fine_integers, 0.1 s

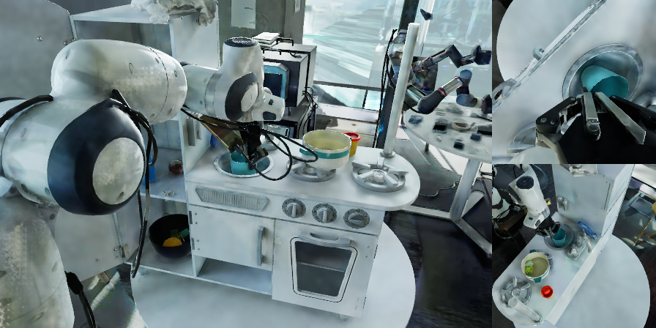R 648 -6 12, 24 4 -97, 54 83 16, 5. Camera -126 -337 486, 80 36 -49, 41 -91 0
64812,-575,1159,8483,27941,1516,490

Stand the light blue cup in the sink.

65139,-349,945,8409,27976,1500,0
